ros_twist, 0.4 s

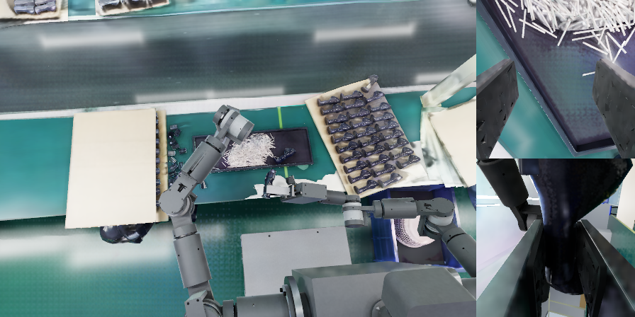R 323 182 192, 13 95 27, 5 27 -96, 17. L 544 305 69, 11 -2 -99, -89 44 -11, 45. Camera 168 293 1139, 27 -2 -96, -8 -100 0

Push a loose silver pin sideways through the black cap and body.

right_twist: {linear: {x: 0.000, y: 0.000, z: 0.000}, angular: {x: 0.00, y: 0.00, z: 0.00}}
right_gripper: {position: 0.000}
left_twist: {linear: {x: 0.000, y: 0.055, z: -0.074}, angular: {x: 0.02, y: 0.02, z: 0.01}}
left_gripper: {position: 0.045}
